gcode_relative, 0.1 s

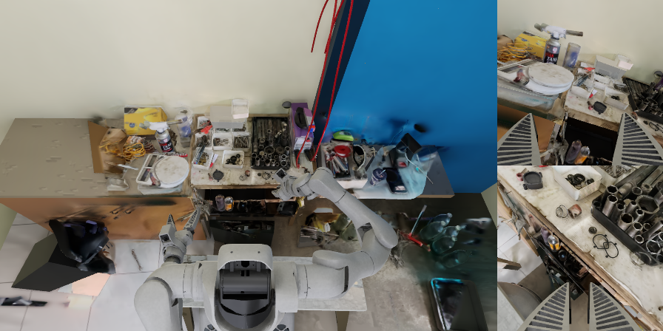R 491 -140 88, 39 26 -88, 70 -71 10, 25. L 332 264 186, 92 0 -39, 13 -94 30, 119. Camera -146 -9 1354, 52 0 -85, 0 -100 0

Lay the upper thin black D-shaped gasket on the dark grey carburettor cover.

T1 G91 G1 X8.5 Y5.0 Z-7.8 A-0.9 B1.9 C2.3 S15.0
